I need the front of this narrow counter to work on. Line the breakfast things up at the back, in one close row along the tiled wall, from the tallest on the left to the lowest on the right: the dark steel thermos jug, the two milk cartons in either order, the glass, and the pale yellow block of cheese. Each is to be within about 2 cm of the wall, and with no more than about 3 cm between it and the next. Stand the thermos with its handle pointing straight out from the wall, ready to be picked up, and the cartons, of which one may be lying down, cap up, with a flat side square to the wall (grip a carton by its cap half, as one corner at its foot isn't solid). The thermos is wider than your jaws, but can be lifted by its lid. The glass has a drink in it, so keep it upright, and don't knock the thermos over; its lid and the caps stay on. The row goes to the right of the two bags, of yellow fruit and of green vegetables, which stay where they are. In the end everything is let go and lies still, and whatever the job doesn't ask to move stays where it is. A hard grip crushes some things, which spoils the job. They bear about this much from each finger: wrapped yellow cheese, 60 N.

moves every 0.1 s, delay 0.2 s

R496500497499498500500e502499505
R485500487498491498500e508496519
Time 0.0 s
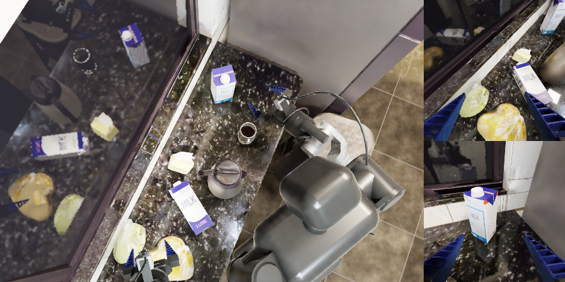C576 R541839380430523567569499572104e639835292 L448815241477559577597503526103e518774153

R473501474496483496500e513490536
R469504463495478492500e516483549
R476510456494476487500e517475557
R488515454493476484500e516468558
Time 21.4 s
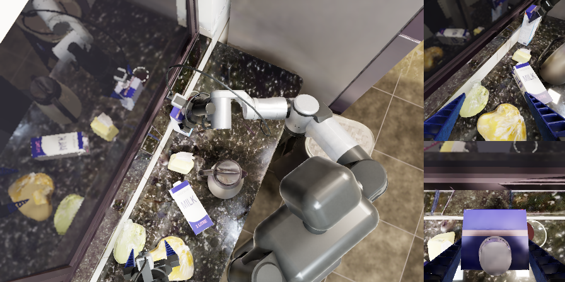C576 R471843362448582523541500591091e569786343 L448815241477559577597503526103e518774153

R510450489
R508462488500499501512
R506474489500500501512
R503488494500500501507
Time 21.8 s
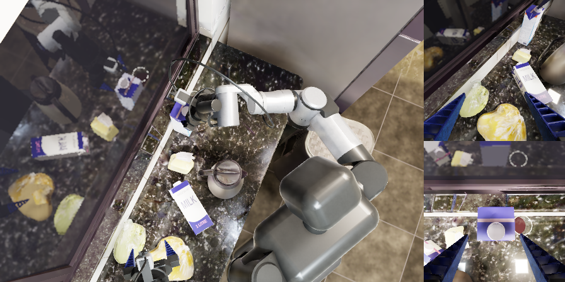C576 R474827359448582523541500591093e571780346 L448815241477559577597503526103e518774153

R499495498
hold
hold
R500497495e500498500
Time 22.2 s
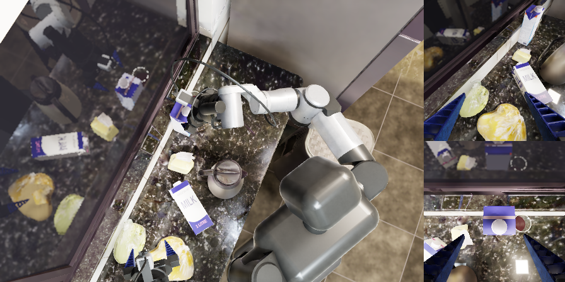C576 R476822356447582523541500591103e572778347 L448815241477559577597503526103e518774153

R499489478498498501500e499492500
R500480456497496502500e499485500
R505475440497495502500e499479500
R516477428496493500500e499475499
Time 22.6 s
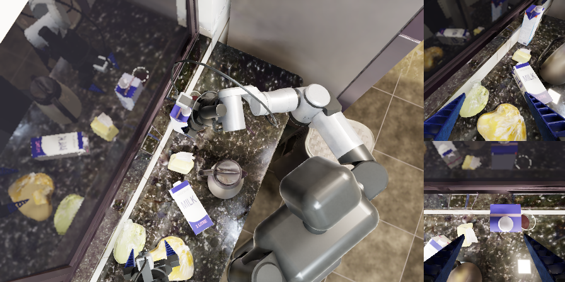C576 R476819350446582520540504592103e572775347 L448815241477559577597503526103e518774153

R529484426497493497500e500472499
R541492431499494494500e500471497
R551500441501495492500e501471496
R555506454503496491500e503473496
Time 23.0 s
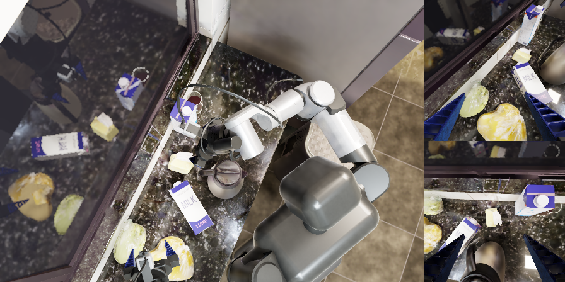C576 R485812320447584511533509594103e572765346 L448815241477559577597503526103e518774153

R552510469504497491500e503478496
R542509482504499493500e503483497
R526506492503500496500e502490498
R510502497e501496499
